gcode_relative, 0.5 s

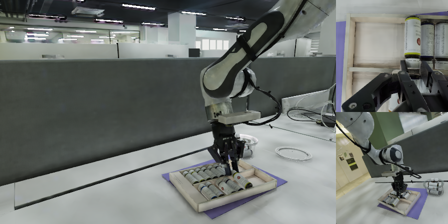R 568 -33 44, -39 7 -92, 18 98 -1, 21. Camera 150 503 393, 80 -55 -23, -57 -82 -2

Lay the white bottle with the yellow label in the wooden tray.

G91 G1 X-0.4 Y0.2 Z0.2 A0.4 B0.2 C0.0 S35.7
